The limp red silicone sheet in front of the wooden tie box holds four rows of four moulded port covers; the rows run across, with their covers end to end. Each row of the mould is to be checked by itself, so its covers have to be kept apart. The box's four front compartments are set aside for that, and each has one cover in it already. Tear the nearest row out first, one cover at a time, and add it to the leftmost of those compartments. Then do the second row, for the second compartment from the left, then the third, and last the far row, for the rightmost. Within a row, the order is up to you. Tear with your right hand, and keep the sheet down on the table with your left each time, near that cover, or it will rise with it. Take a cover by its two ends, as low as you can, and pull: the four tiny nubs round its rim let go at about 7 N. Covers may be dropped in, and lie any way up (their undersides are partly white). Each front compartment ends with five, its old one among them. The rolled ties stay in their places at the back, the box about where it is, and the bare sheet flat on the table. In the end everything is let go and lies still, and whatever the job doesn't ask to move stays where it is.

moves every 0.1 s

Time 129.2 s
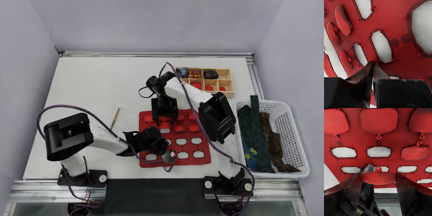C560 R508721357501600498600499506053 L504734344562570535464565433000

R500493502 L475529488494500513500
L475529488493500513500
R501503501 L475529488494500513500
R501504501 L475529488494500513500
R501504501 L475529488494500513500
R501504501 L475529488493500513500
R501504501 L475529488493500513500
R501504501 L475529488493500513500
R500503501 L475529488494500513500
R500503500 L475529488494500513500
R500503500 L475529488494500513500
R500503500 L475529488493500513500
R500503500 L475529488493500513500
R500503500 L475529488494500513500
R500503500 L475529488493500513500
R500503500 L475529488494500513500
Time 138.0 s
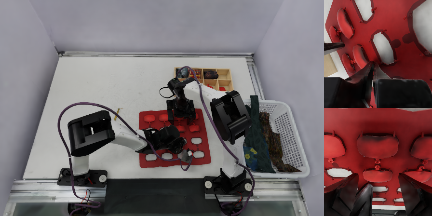C560 R526732362498600503600502508065 L523734346564569533461566436000

R497498493 L472533488493500515500
R498498493 L472533487493500515500
R498498493 L472533487493500515500
R498498493 L472533488493500515500
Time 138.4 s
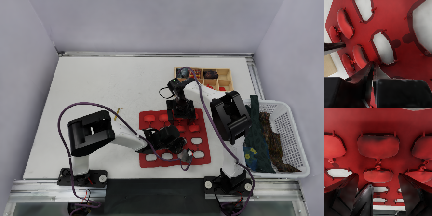C560 R526732362498600503600502507065 L523734346564569533461566436000

R498497494 L472533488493500515500
R498496498 L472533487493500515500
R499497500 L472533487493500515500
L472533488493500515500
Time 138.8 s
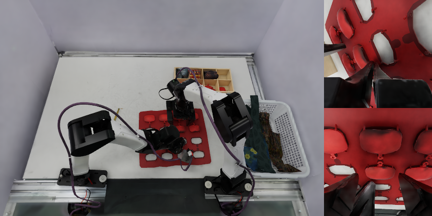C560 R526731361497600504600502506065 L523734346564569533461566436000

L472533488493500515500
L472533487493500515500
L472533487493500515500
L472533487493500515500
R501506497498500499500 L472533487493500515500
R502511495496500498500 L472533488493500515500
R503517493494500496500 L472533488493500515500
R504522492493500495500 L472533488493500515500
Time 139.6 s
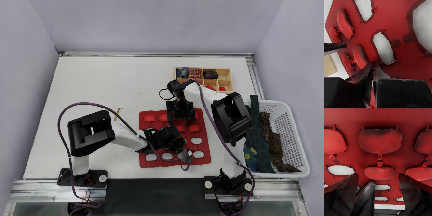C560 R526732360498600503600502506065 L523734346564569533461566436000

R505528490491500494500 L472533488493500515500
R506531489490500494500 L472533488493500515500
R505523491492500495495 L472533487493500515500
R505519492494500496495 L472533487493500515500
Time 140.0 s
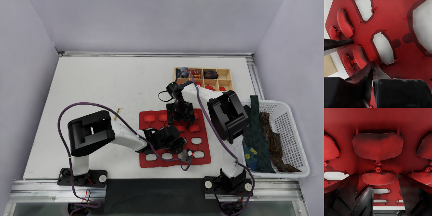C560 R526736359500600499600500506062 L523734346564569533461566436000

R504519492494500496487 L472533488493500515500
R504519493494500496490 L472533488493500515500
R504516494495500497483 L472533487493500515500
R503514495496500497488 L472533487493500515500
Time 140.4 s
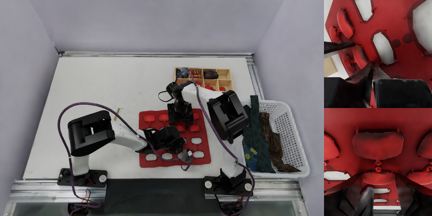C560 R526736359500600499600500506053 L523734346564569533461566436000

R502509496497500498488 L472533488493500515500
R501505498498500499488 L472533488493500515500
R501501499499500499490 L472533488493500515500
R500497500500500500490 L472533488493500515500
R500489500 L472533487493500515500
R500481500 L472533488493500515500
R500468500 L472533488493500515500
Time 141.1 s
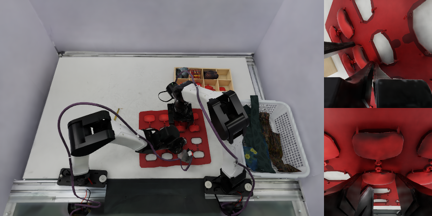C560 R526736359500600499600500506053 L523734346564569533461566436000

R499455501 L472533487493500515500
R499448501 L472533487493500515500
R500446501 L472534487493500515500
R502461499 L474533488493500514500
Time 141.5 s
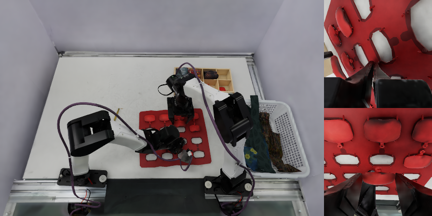C560 R525723360498600502600502506053 L523734346563570533461566436000

R504481495497499498490 L474532488494500514500
R505494494496499497490 L474532488494500514500
R503496497497499498490 L474532488494500514500
R501496499 L474532488493500514500
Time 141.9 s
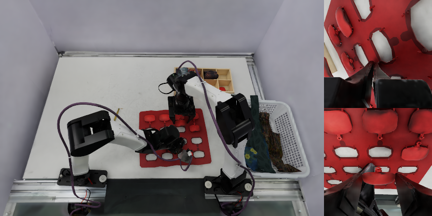C560 R526721359499600500600501506053 L523734346563570533461566436000

R501497500 L474532488494500513500
R501498501 L474532488494500514500
L474532488494500514500
L474532488493500514500
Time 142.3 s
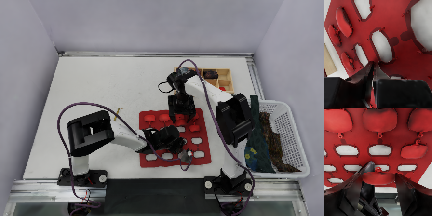C560 R526719359500600500600500506053 L523734346564570533461566436000

R501502500 L474532488493500514500
R501503500 L475532488493500514500
R500503500 L474532488493500514500
R500502501 L474532488493500514500
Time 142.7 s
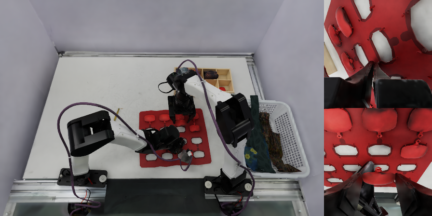C560 R526720359500600499600500506053 L523734346564570533461566436000

L474532488493500514500
L474532488493500514500
L474532488493500514500
L474532488493500514500
R504499505502501500490 L474532488493500514500
R507497510 L475532488493500514500
R514495518505501500490 L478527490493500514500
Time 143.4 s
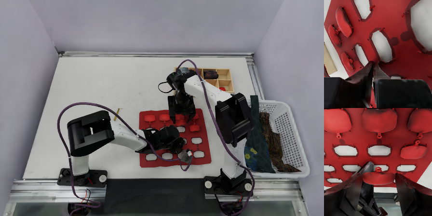C560 R526720359500600499600500507053 L523734346564570533461566436000

R520493526506502500490 L482522492493500514500
R527492533508502500490 L490513495493500514500
R529490537510502500490 L497503499494500513500
R530491539511501499490 L498492499494500511500
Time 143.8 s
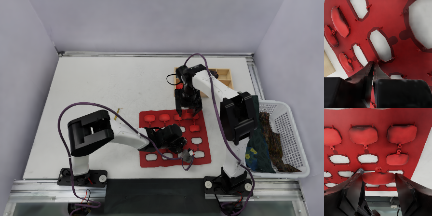C560 R534717368499600504600500503053 L522734346558576531455561434000

R529491540512500499490 L498480499496500507500
R529492542512500499490 L499475500497500504500
R529493543511500499490 L502470502
R530496544511500499490 L507469504500500497500
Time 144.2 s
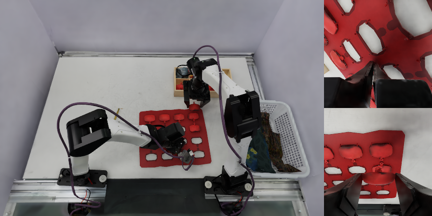C560 R544715378500599513600500501053 L518734343548584526448551432000

R530498544511500499490 L513469507502499493500
R529499544511500500490 L516469509503499491500
R528499545512500500490 L519470510504499490500
R527500547512500500490 L519469510504499490500
